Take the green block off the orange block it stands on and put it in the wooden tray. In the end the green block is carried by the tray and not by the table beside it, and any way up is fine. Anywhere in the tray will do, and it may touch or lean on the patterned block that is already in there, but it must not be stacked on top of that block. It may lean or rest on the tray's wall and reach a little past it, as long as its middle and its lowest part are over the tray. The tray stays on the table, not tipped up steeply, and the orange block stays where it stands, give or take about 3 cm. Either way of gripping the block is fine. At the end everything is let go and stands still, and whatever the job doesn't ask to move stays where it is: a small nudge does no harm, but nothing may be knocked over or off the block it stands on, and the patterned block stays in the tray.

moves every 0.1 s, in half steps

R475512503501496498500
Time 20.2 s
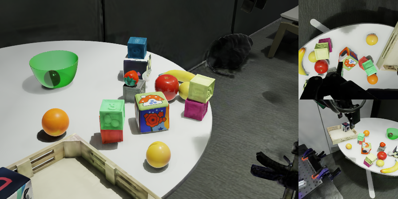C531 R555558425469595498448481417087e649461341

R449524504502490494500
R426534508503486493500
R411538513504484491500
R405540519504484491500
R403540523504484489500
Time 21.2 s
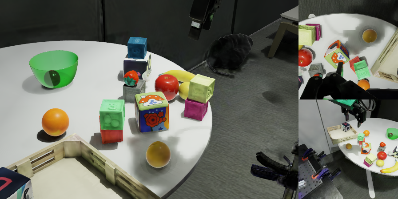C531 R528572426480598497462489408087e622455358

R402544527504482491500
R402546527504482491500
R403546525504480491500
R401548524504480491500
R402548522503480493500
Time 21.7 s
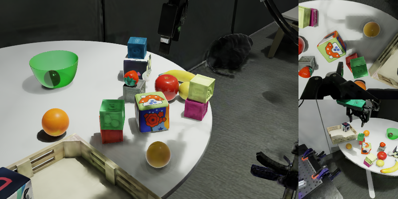C531 R515579427486599497471493405087e604456363

R402550522503482493500
R404550521503482493500
R404552521504482491500
R405552519504482491500
R407556518502480490500
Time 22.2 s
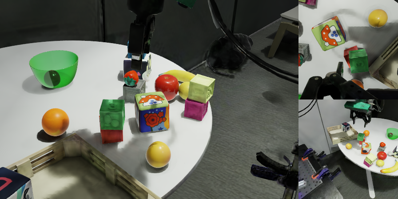C531 R498589429492600499481498402087e585463367

R410558517500480489500
R434542515498486493500
R439542513500488494500
R446538512500488496500
R450534509498488495500
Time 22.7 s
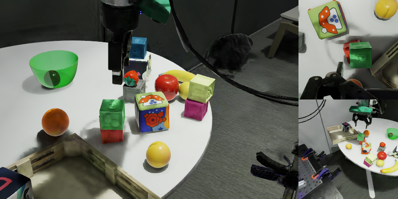C531 R488597431496600500488500401087e573471370

R461524507497490497500
R467524507497490497500
R474522505499492497500
R477522504499492497500
R480520503499492497500
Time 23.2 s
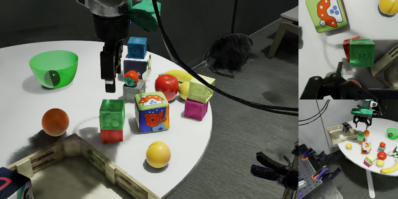C531 R484603431499600501493501400087e567476371

R481518504499492497500
R481516505499494497500
R483516506499494497500
R483514504499494497500
R488510504498494499500
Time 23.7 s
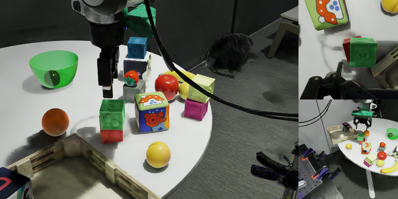C531 R482607431500600501495501400087e565478372

R490504505
R490500503
R490496503
R492496503
R492496503
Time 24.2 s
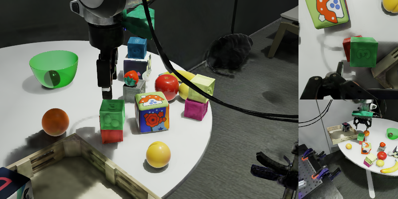C531 R482607432500600501496501400087e564479372

R493498502
R495500502
hold
hold
hold
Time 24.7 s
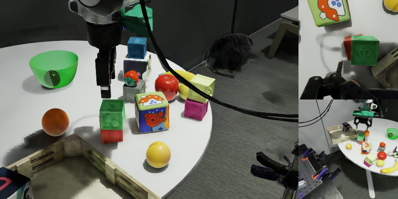C531 R481607432500600500497500400087e564479372

hold
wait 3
R504524501
R506548502500502500500
R506550502
R502556505
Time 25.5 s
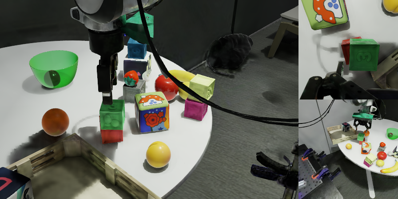C531 R482612431501600499496499400087e562481373

R498554506
R495548507
R493542506503502503500
R493534508
R493528508
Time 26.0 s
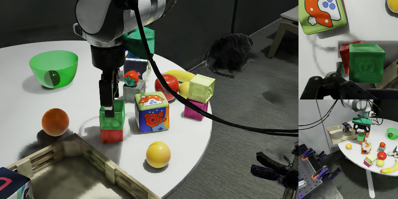C531 R483620431501600498495498400087e559485375

R493524508
R493522508
R493522508
R493522508
R493516508
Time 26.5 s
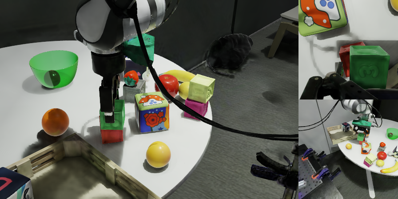C531 R482624431501600498495498400087e558487375

R493510508
R493506506
R493502506
R494502504
hold
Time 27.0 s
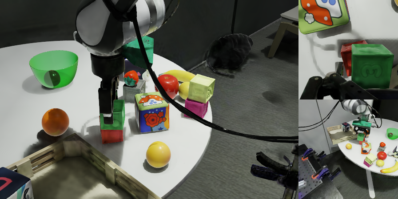C531 R482625432500600499495499400087e557488376

hold
hold
hold
R503500499500500500460
R503500499500500500460
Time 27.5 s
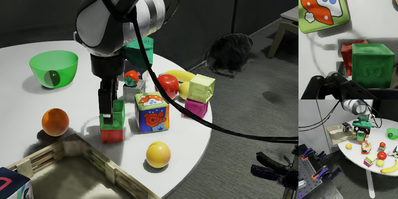C531 R481625432500600500495500400079e557488376

R503500499500500500460
R503500499500500500460
R503500499500500500460
R503500499500500500460
R503500497501500498460
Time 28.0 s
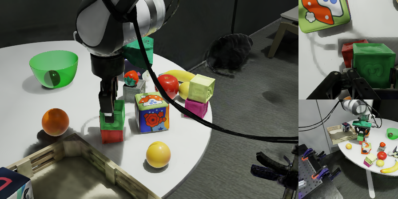C531 R481625433500600500495500400048e557488376

R503500497501500498460
R503500497501500498460
R503500497
R503500497
R503500497
R503500497
R503474497
R503446497
R502420494
R505400493
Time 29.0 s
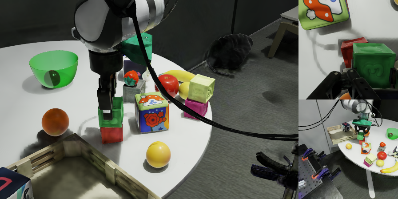C531 R480621432499600500496500400048e558486375

R506388490
R508388484
R512416485
R515446489
R519472496
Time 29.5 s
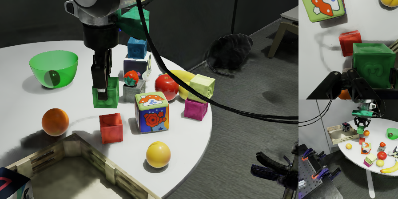C531 R479607429499600499497499400048e563480372

R519486501
R514488503
R506488502
R500490500
R498492499
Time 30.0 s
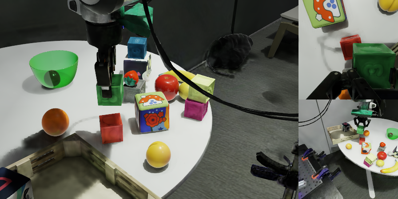C531 R481605430500600500495500400048e565478371

hold
hold
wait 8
R492494476
R486486452
R480482428
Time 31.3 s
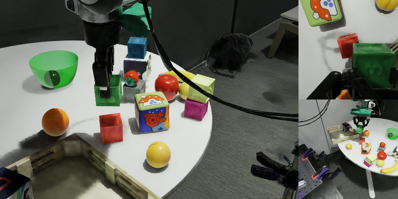C531 R480605427500600501495501400048e565478370

R478480412
R482480407
R484484408
R486490409
R485494411
